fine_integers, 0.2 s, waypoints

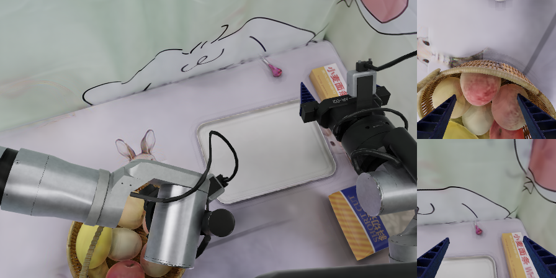R 530 -227 206, 94 14 -32, 15 -99 2, 103. L 288 118 99, 18 10 -98, -82 -54 -21, 87. Camera 142 45 866, 39 -3 -92, -7 -100 0
53031,-22750,20645,-24843,-2082,-17857,10340,28762,11773,9866,-26021,14093,-1611,8741

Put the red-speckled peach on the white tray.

53031,-22750,20645,-24843,-2082,-17857,10340,29804,12907,6860,-26360,13977,-1521,8600
